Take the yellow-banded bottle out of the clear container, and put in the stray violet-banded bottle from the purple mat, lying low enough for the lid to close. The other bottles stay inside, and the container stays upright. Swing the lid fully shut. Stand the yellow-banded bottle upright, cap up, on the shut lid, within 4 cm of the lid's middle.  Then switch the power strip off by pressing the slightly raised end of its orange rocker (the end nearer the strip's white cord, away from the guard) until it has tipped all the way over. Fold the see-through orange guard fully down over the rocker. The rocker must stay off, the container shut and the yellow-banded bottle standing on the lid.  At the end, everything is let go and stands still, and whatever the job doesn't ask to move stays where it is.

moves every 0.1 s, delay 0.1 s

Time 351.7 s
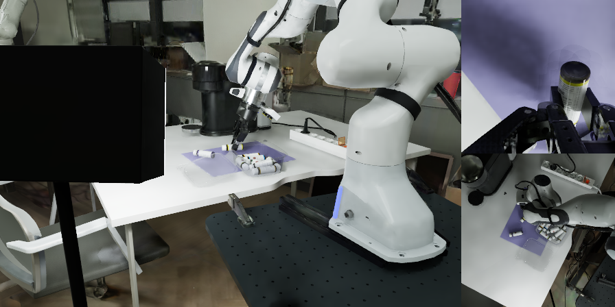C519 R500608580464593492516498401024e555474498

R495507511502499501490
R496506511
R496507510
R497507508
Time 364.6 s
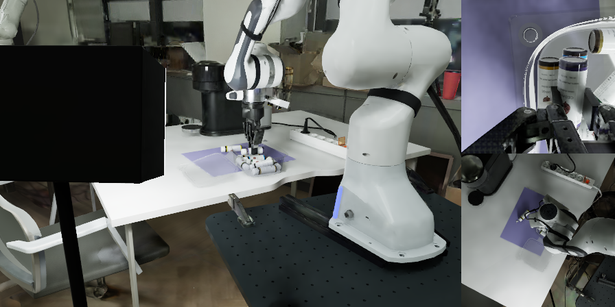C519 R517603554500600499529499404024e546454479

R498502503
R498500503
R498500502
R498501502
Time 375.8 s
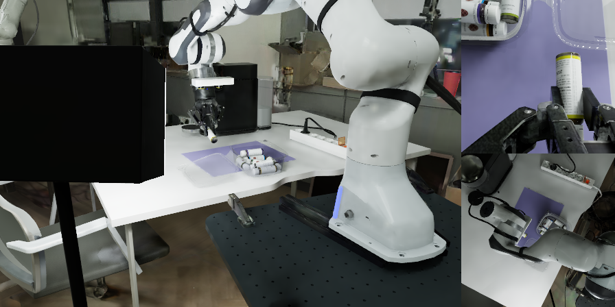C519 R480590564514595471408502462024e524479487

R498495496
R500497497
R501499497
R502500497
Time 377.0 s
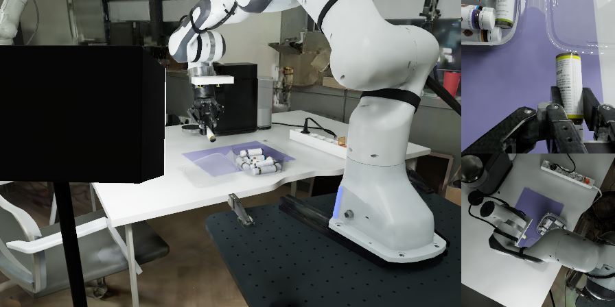C519 R480589563513594469408500462024e524479487

R498526505
R498537506
R497546508
R496547509
R495544509
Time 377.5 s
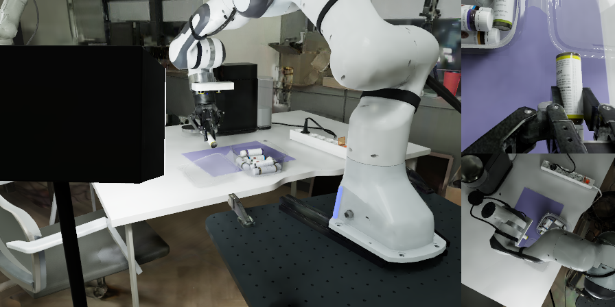C519 R481596562514594468408501462023e524481488

R496532504503500502490
R498520500503500502490
R500511495503500502490
R503506489502500502490
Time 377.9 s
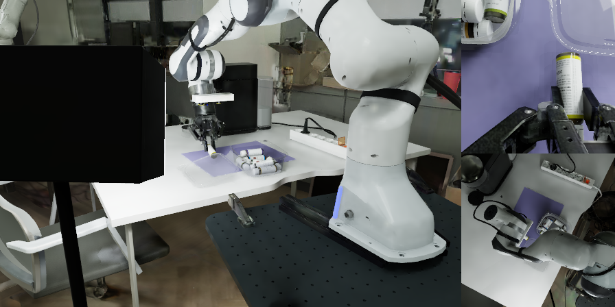C519 R481604561514594468408501461023e523485489

R505503482
R506499477
R499490479
R491481481
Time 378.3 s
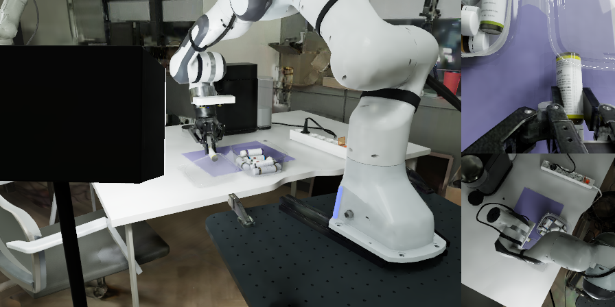C519 R481604556514594468408500461023e522481487

R485471485503501501490
R483466487503501501490
R486456489502502500490
R491448489
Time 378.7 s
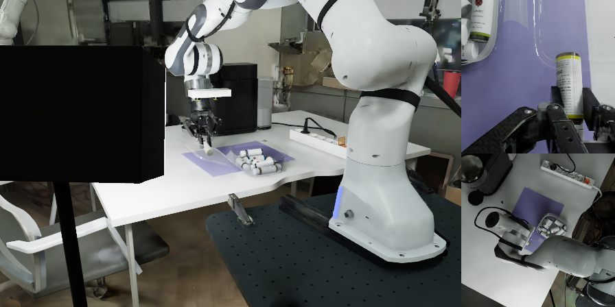C519 R476595553513594470409499459023e523475483

R504443494
R515442499501503499490
R532449507501503498490
R546458513502502498490
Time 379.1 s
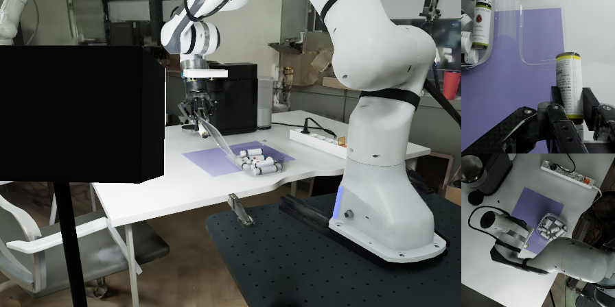C519 R475578552511594469408498460023e526467480

R557475519501502497490
R563488522
R564504523
R562515523
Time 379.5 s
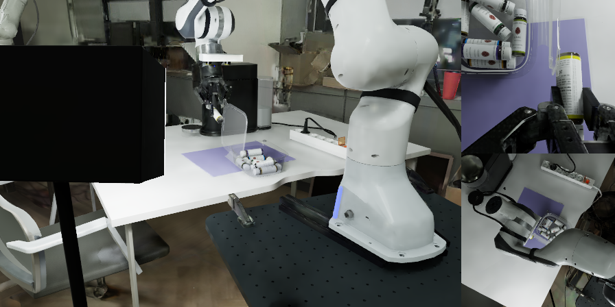C519 R488571557511594469407498462023e531462479

R555522518502497500490
R549527515504495502490
R535523508509488510490
R525516501513483517490
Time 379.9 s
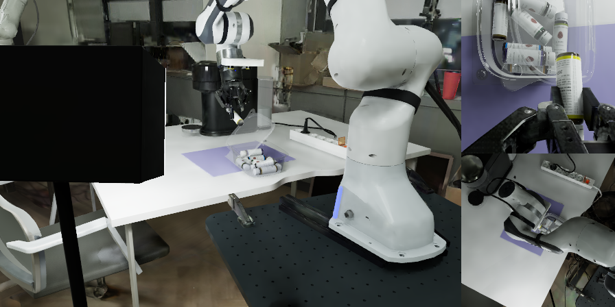C519 R505577563510595469409496459023e537460481

R517507492515478522490
R513499483516477526490
R512495478516476528490
R513494477517476528490
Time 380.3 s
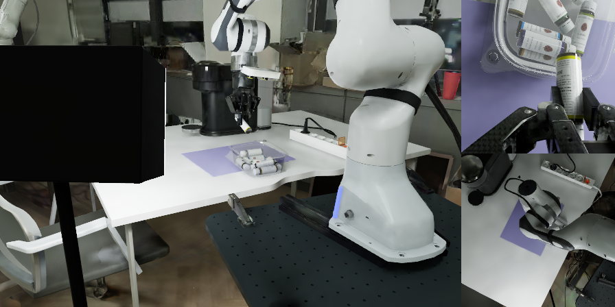C519 R509580561492598482424482438023e544453476

R515495477517476528490
R516496479518476527490
R516497480518476527490
R517497482519476526490
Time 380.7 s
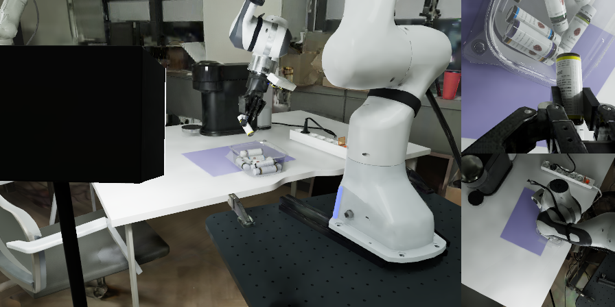C519 R511580555465593490449473418023e553446471

R517497484519477525490
R517498486519477525490
R516498486518477525490
R514497485517476526490
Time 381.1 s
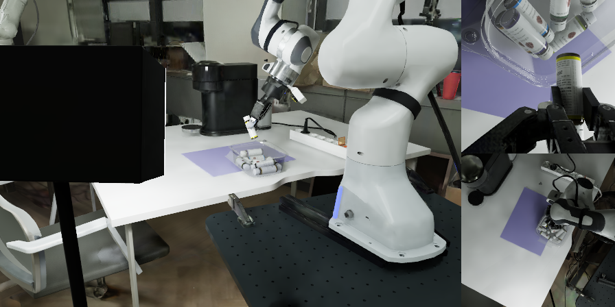C519 R514580549443582494478478405023e560444469

R513497486516477525490
R512498487516477525490
R510501491513481521490
R507504493511484518490
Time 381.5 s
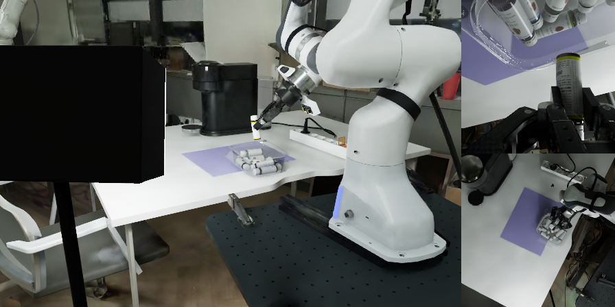C519 R518578543426566489506491401023e565444471

R504505499508489513490
R502505503506492509490
R500504507504496506490
R500504509502498503490
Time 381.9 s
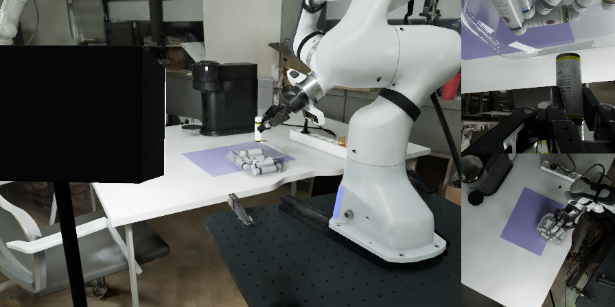C519 R519578540420559485517498401023e568446474

R500503509
R501503509
R502504509
R503504507
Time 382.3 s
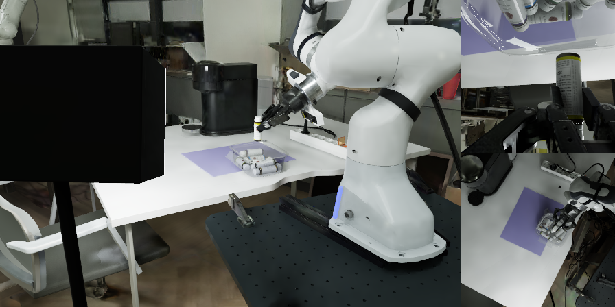C519 R518578541420558485518499402023e569447475

R502504505
R501503502
hold
hold
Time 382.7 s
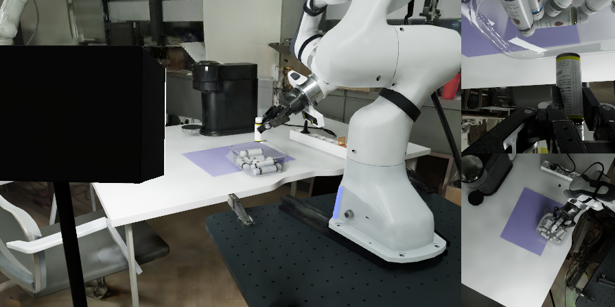C519 R519579542419557486517500401023e569448477

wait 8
R501506499
R501514498
R501517498
R501521498
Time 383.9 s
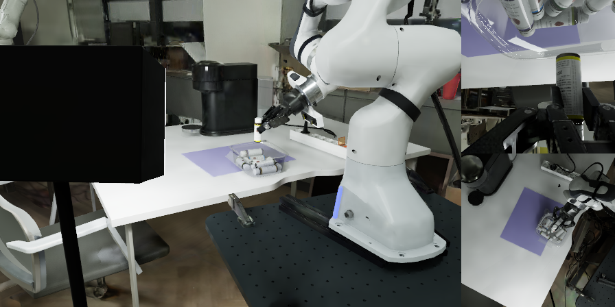C519 R519580542419557485518499402023e569448477

R501521500
R501520502
R501516504
R501513506
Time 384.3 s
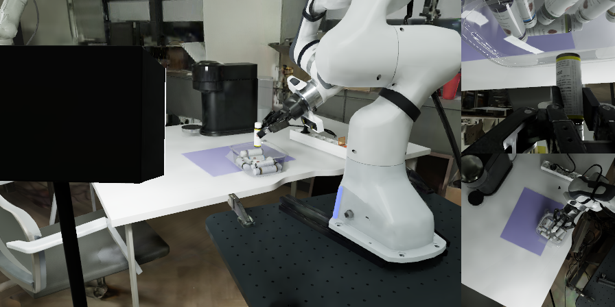C519 R519583540419557484519498402023e569450479

R502511507
R502510508
R502509508
R501508506
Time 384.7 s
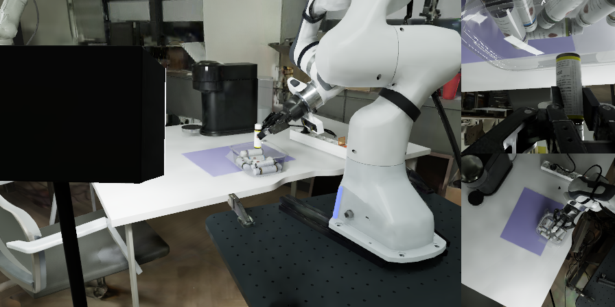C519 R519584541419557484518499402023e570450480

R500506503
R499504502
hold
hold
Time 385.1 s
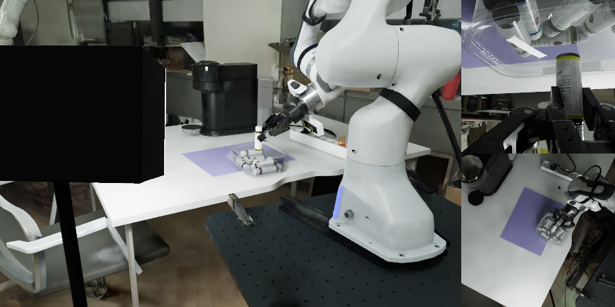C519 R519586542419557486517499401023e570451481

hold
hold
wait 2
R500499499500500500530
R501499499500500500530
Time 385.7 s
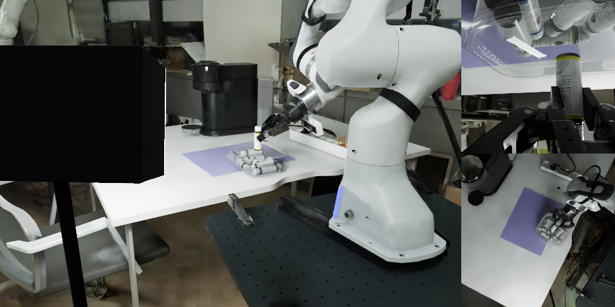C519 R519586542419558486517500402023e569451481

R501499499500500500530
R501499499500500500521
R501499499500500500513
hold
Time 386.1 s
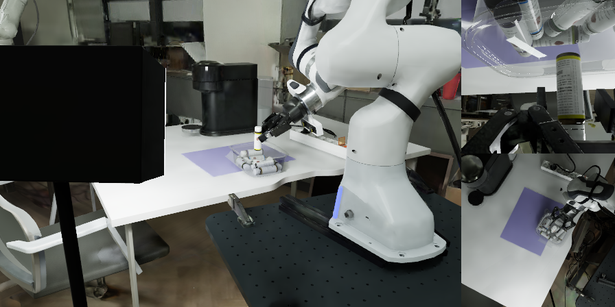C519 R519586542419558486517500402051e569451481

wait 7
R510490501
R519480503
R531472505
R538466505499500500500
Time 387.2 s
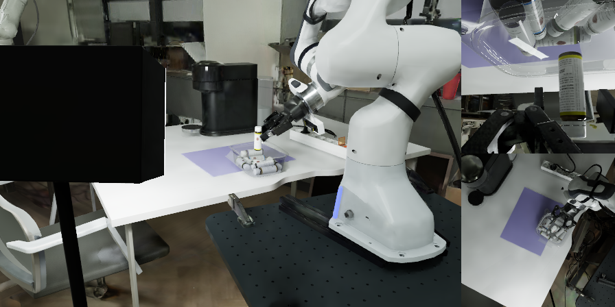C519 R522584544420558487517501401053e570450479

R546474509496509495500
R550484512493517490500
R555496515490524486500
R559505516489529482500
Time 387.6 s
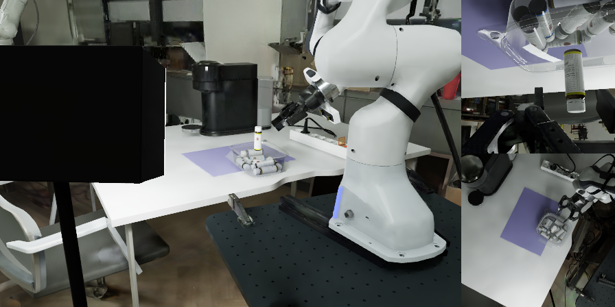C519 R535578549421562495506499400053e573447475

R561510518489531480500
R562511520489533480500
R561511521489533480490
R561511522489534480490
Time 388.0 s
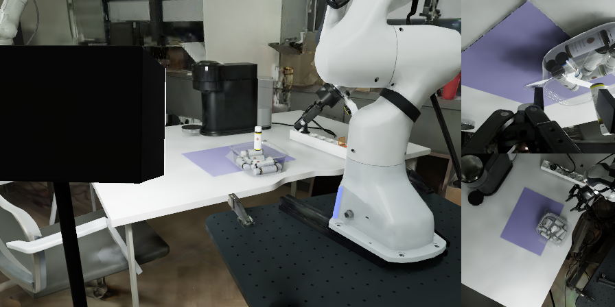C519 R557581557438577513469491405051e573444471

R561512522489533480481
R561512522489533480489
R560513523489533480480
R560514525490533481489
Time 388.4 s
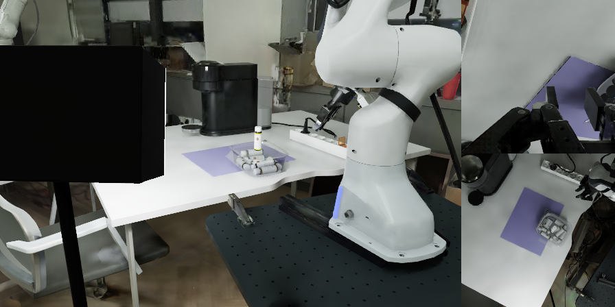C519 R574584562457588522441492420031e572444471

R553515524491529483480
R546516524492525485489
R534515520494518488479
R525514517495513491488
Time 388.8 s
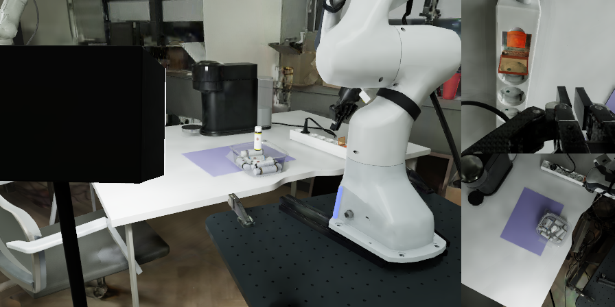C519 R590586567480595524419498442011e570446473

R515511513496508494490
R509509509497505496500
R506507507498503497500
R505507506499501498500
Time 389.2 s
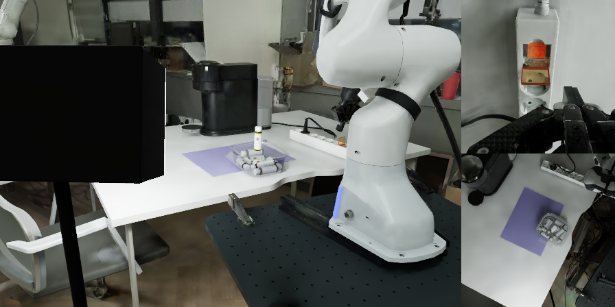C519 R593587569484596523415499447000e569447476

R504506506
R504506505
R503506505
R502505504
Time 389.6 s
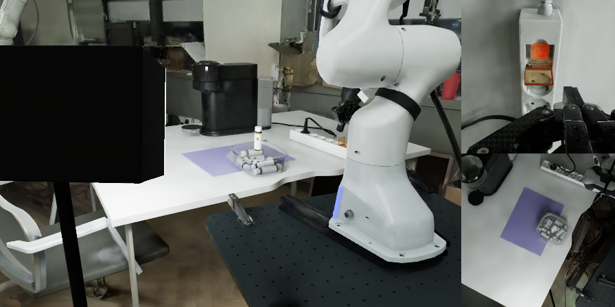C519 R594588570485596523415499448000e569448477

R501503502
hold
hold
hold
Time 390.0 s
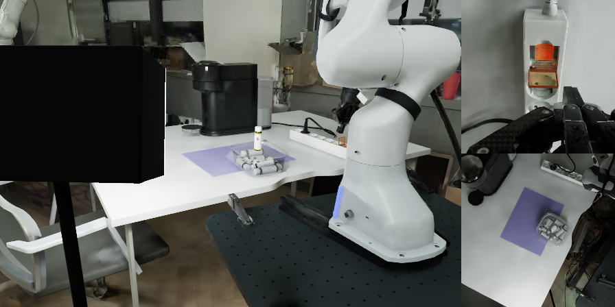C519 R594589571486597522415500448000e569449478

R500498499
R499498499
R499498499
R499498499
R499498499
R499498499
R499498499
R505507498
R511515497
R517523497500501500500
R521530497
R517531499
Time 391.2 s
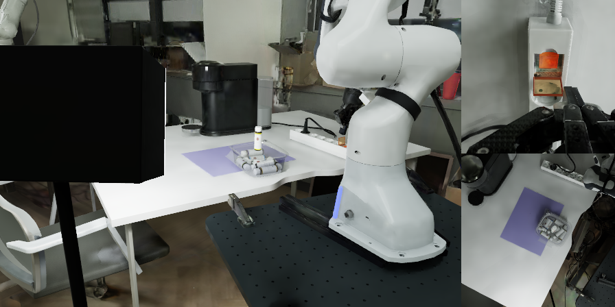C519 R598592569487597521414500449000e570450480

R512528502
R506523505
R502519507
R500516507
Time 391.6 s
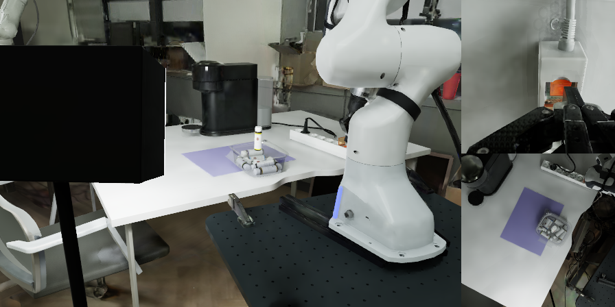C519 R601597568488597521414500449000e571453483

R499514506
R500513505
R500512505
R500511505
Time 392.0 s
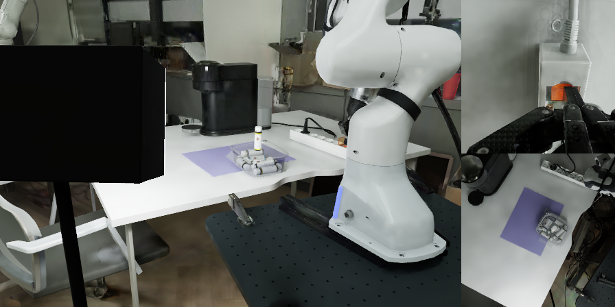C519 R601600568488597521414500449000e572454484

R500509505
R500508505
R500507504
R500507504
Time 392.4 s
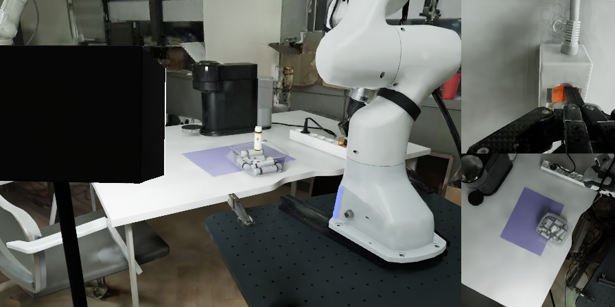C519 R601600568488597521414500449000e572455485

R500507504
R501506503
R501505503
R501503502
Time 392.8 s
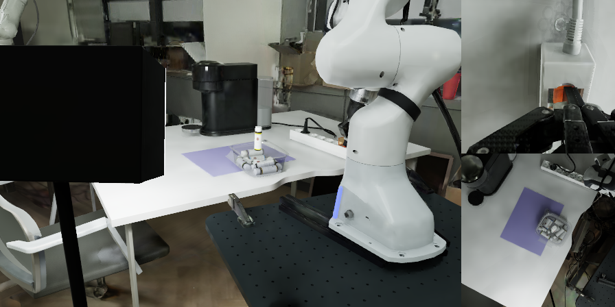C519 R601601569487597522414500449000e573456485

R500503501
R499503500
R499503499
R499503499
R499503499
R499503499
R499503499
R499503499
R499503499
R499500499
R499497499
R499491499
R499485499
R499475499
R499466499
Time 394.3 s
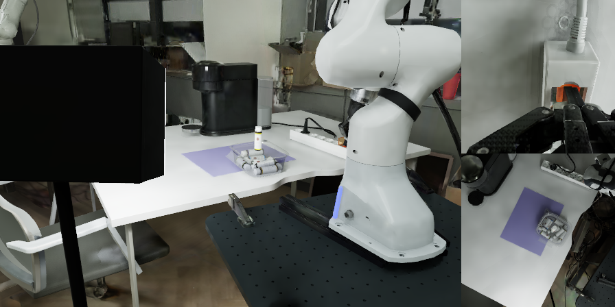C519 R601601570487596523414501448000e573455485

R495463502
R490463505
R486468507
R485474508497501502500
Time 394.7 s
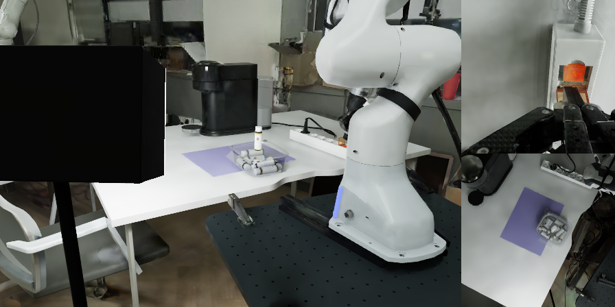C519 R601594574488596525415503448000e572454484

R489481503497501502500
R494485497497501502500
R497488493497501502500
R499489491497501501500
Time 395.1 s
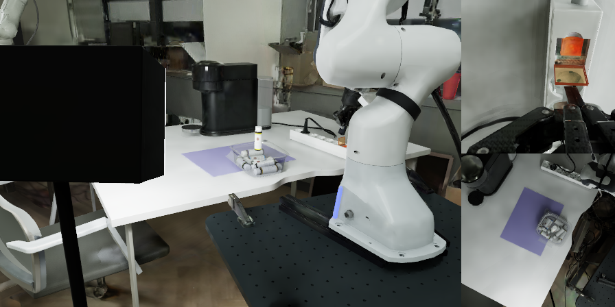C519 R598592577488596525415503448000e570453483

R499489492497501501500
R499489492497501501500
R498489493497501502500
R498490494
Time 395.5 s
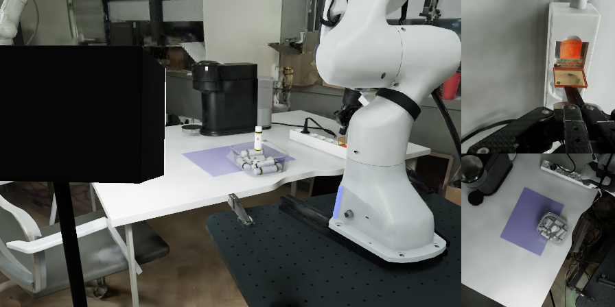C519 R598591576487597523414501448000e570453482

R498493495
R499497496
R499501496
R499502497
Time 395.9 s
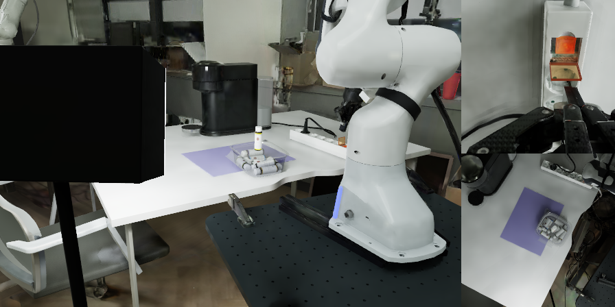C519 R598589575486597522414499449000e570451481

R499502498
hold
hold
R501500502
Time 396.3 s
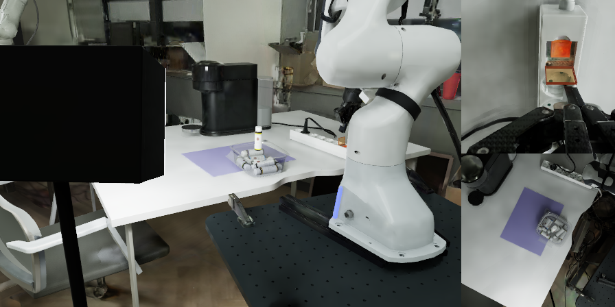C519 R597590575486597521414499449000e570451481

R502500502
R501500502
R501500502
R501500502
R501500502
R501500502
R497502509
R492504516
R490510519
R489517520
R493526515
R498532511
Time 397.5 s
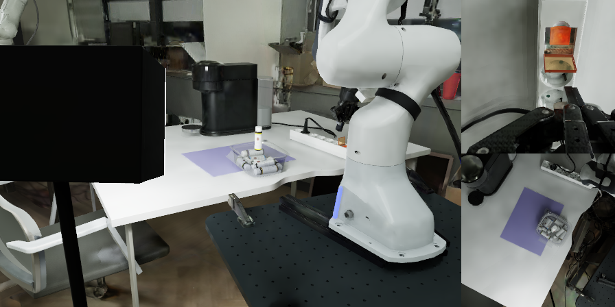C519 R595590578486597522415499448000e569453482

R504527504
R507520499
R510512494
R511507491
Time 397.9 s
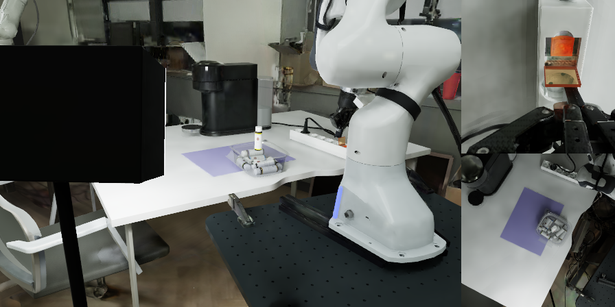C519 R596595577488597521414500449000e569455485

R511507487
R510508483
R508508483
R506507483
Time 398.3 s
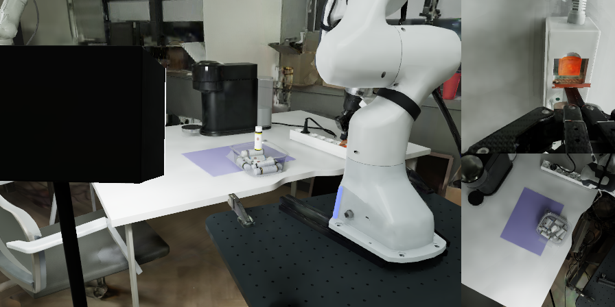C519 R600597574488597521414500449000e571455485

R503508488
R500508492502498501500
R498508496502498501500
R497508498
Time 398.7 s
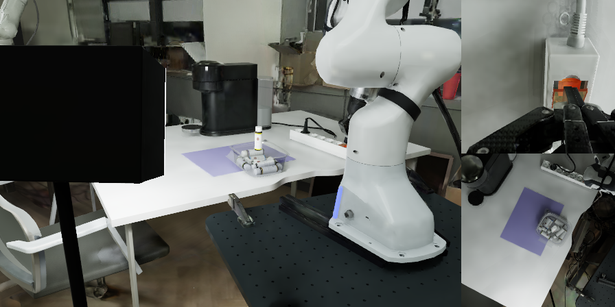C519 R602599570488597520414500449000e572455485

R497509498
R498510498
R499509499
R499508499
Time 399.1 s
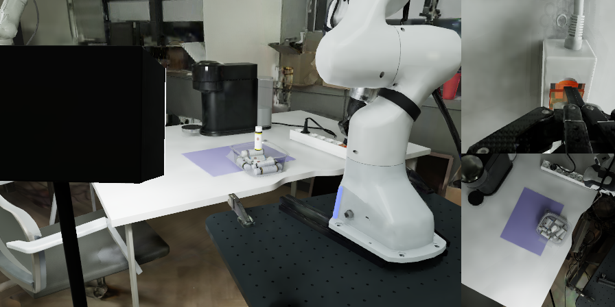C519 R601600570487597521414500449000e573455485

R499508500
R499507500
R499507500
R500507500
